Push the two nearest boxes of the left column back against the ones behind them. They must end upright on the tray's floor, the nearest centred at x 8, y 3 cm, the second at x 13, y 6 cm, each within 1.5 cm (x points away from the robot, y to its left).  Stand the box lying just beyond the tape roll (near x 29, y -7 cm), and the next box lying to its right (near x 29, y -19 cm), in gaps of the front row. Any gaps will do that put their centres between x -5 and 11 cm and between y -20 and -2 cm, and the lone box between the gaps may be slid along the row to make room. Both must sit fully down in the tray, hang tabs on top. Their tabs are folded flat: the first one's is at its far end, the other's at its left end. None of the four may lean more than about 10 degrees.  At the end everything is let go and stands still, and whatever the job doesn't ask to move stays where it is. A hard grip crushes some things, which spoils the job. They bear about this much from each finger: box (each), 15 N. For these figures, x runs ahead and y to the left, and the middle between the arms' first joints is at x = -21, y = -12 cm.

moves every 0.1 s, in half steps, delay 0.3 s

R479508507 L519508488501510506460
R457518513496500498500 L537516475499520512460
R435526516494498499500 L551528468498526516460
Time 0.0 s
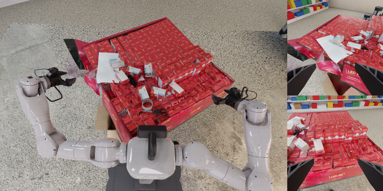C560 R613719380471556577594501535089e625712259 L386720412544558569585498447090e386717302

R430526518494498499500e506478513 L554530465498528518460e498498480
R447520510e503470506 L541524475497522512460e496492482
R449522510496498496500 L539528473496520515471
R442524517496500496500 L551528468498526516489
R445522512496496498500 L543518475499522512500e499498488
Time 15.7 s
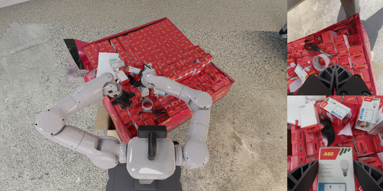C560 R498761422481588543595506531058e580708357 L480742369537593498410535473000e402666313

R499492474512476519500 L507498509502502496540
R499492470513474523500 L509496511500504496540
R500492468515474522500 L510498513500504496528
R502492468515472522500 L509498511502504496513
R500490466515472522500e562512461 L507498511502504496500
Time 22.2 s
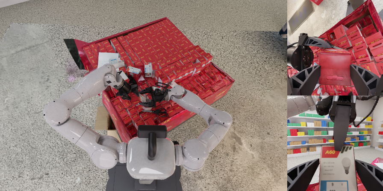C560 R496742383401498485485500599080e611727336 L488739382551586493414550488057e404673326

R517504522501506474500 L518524433482486522500
R519508524500508470500 L518524431481486524500
R514504516500506480500 L511516454488492518500
R514504516500506480500 L511516454488490518500
R517512522499508472500 L515522442482484522500
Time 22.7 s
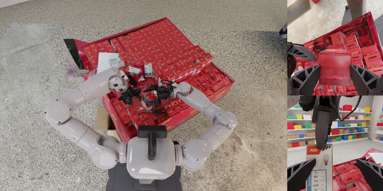C560 R502744388402516489490503599082e614722333 L491744371539591488411535472057e408669326

R514502518500506480500 L513518452488492516500
R514502516500506480500 L511518454488492518500
R516510520499506472500 L516520444482484522500
R510500515502504480500 L513516454488492518500e530486515
R510504517500506480500 L509524461489494513500
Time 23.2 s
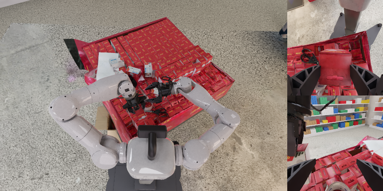C560 R506746392407535494496506600082e614716334 L495748360528594481411518458057e415663328

R517510522499508470500 L511538454486490514500
R517506526500508468500 L509552461485494510500
R517504526500508468500 L505558477488498503500
R519508526498508466500 L499550490492498501500
R517506526498508466500 L496536496
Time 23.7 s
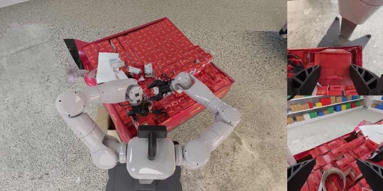C560 R509747397418557499503507600082e612710337 L499755349518594472414502450057e422660332

R517508526498508466500 L493524505
R519510526498508466500 L491520509
R519514528498508466500 L495520507502500502500
R519516528498508468500 L498522500504500504500
R519520528498508468500 L503526488509502507500
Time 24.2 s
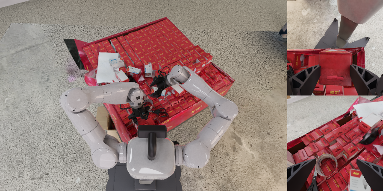C560 R514750403439579503513506599082e605701343 L498763349518594470414500449057e425662337

R522522530498508466500 L506528481513502509500
R522526530498508464500 L508534479515502510500
R522528530500508466500e436456522 L506540483515502510500
R521530528500508468500e436460518 L502552486509502507500
R523528527499506470500 L501556488
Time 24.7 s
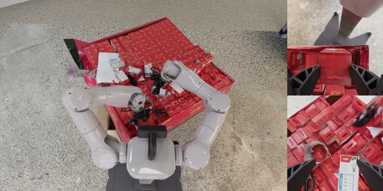C560 R519756410466594505521503598082e593693349 L499769348513597480414500448057e429662339

R517522522497506478500 L497550488
R512518519500506484500 L497542490500500502500
R512514515500504486500 L499536492
R509514511499502488500e464480502 L499530492
R509512509499504490500e466478502 L497524494
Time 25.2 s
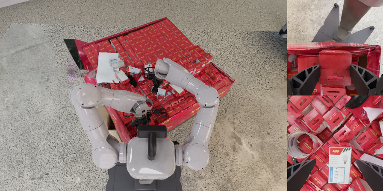C560 R523762415488599505526498597082e580686353 L500781346510598485414501449057e435663343

R511506511501504492500 L498518496
R507502505 L500514498
R502500504 L502514500
L502514502
Re487482495 L502514502
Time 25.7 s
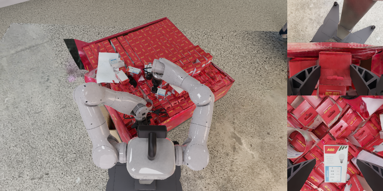C560 R525764417495600505527497596082e574684354 L500786345509598485414500449057e437666346

Re485478494 L502514502
R507496505 L500510500
L498506498
hold
hold
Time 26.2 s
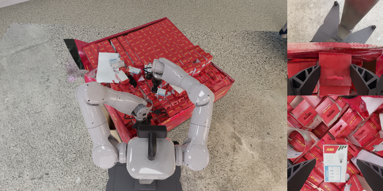C560 R525764417496600505528496596082e572682353 L501788346509598485414500449057e439667348

hold
hold
hold
hold
hold
